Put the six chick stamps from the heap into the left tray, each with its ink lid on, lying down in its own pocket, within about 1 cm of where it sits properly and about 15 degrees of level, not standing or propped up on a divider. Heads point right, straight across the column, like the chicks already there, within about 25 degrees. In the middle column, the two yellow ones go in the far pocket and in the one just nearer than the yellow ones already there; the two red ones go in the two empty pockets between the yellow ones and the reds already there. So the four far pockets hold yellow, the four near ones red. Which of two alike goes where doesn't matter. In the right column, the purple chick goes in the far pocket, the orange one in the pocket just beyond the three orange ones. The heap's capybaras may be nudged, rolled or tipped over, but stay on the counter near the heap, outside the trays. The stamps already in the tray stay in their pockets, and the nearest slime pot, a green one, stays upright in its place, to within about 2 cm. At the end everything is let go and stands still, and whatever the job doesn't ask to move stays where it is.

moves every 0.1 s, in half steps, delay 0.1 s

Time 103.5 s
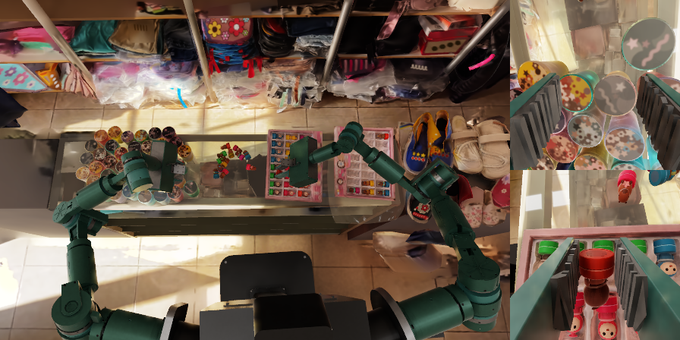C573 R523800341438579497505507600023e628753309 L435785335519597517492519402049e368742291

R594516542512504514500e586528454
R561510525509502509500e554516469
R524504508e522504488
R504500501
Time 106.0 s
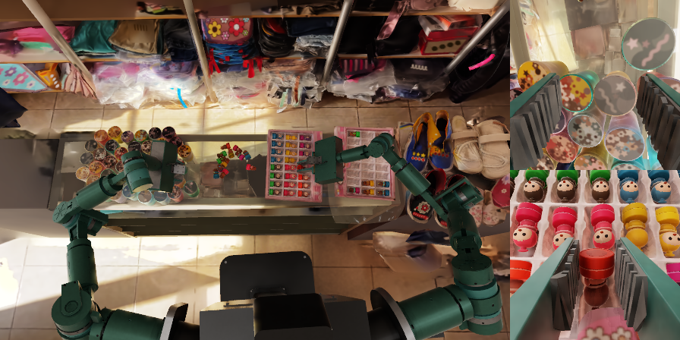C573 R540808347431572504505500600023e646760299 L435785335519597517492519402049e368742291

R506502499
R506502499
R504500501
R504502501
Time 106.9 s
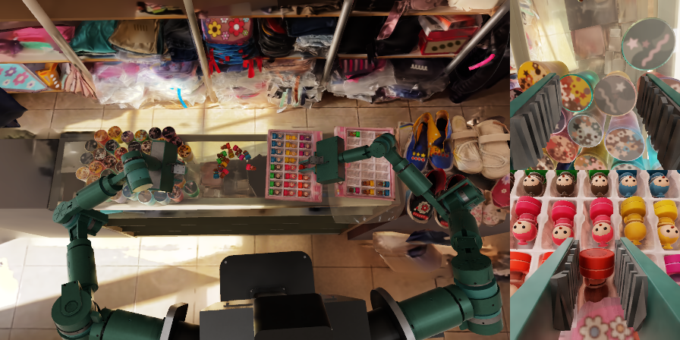C573 R542808347431572504505499600023e647760299 L435785335519597517492519402049e368742291

R500500500500500500507
hold
hold
hold
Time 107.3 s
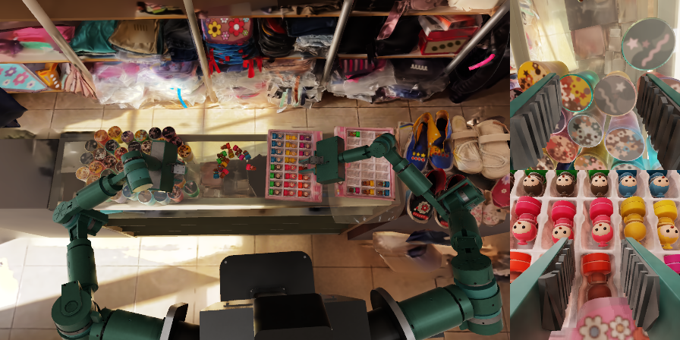C573 R542808347431572504505499600030e647760299 L435785335519597517492519402049e368742291

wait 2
R500488500
R500478500
R500450500500500500520
R500428500500500500520
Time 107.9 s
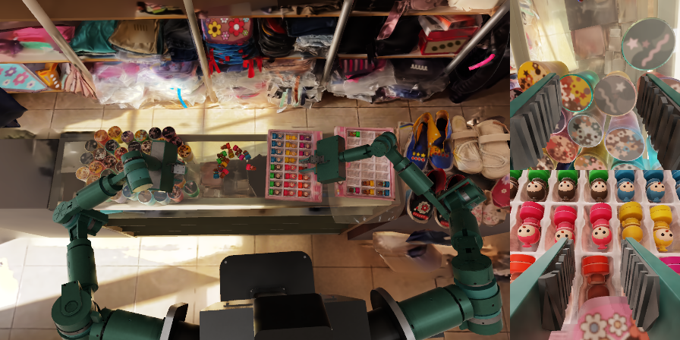C573 R542805347431572504505500600034e647759300 L435785335519597517492519402049e368742291

R500408502502500500512
R502396502
R500436502
R500482502
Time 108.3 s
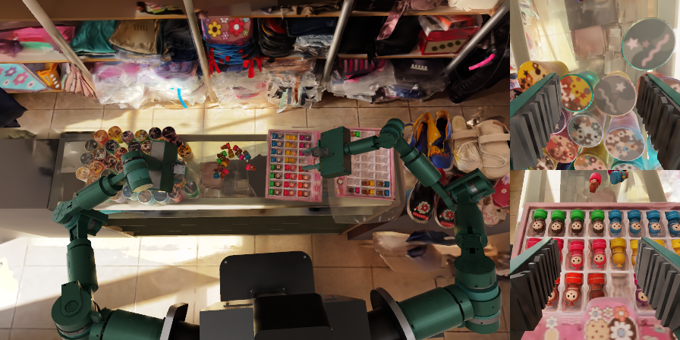C573 R542787347431572504505499600049e649752305 L435785335519597517492519402049e368742291

hold
hold
hold
hold
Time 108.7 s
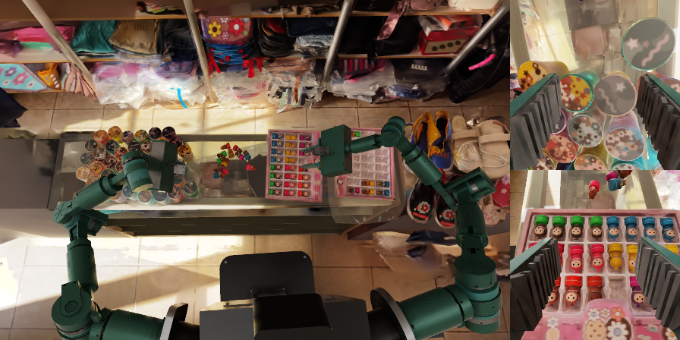C573 R542785347430572504505499600049e649751306 L435785335519597517492519402049e368742291

hold
hold
hold
hold
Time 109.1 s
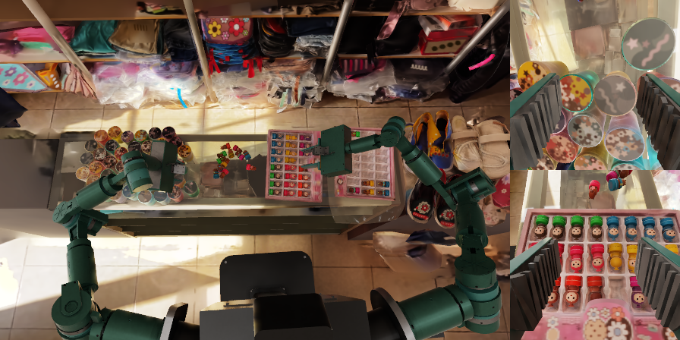C573 R542785347430572504505499600049e649751306 L435785335519597517492519402049e368742291

hold
hold
hold
hold
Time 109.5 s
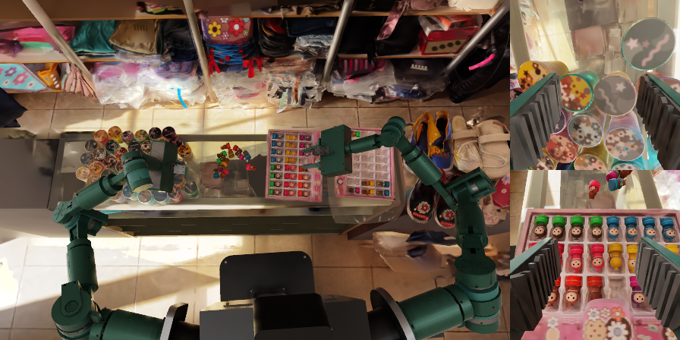C573 R542785347430572504505499600049e649751306 L435785335519597517492519402049e368742291

done
